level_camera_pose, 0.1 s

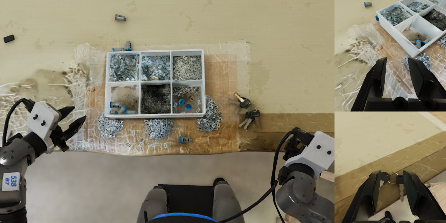R 268 653 81, 40 54 73, 87 1 -49, 32. L -245 625 133, 50 57 65, 80 0 -61, 32. Camera 695, -6 98 21, 100 6 0
R567663270540554573587501451032 L439656283550557565580500439032

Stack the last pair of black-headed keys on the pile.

R567664269541556572587501450033 L439656283550557566580500439033
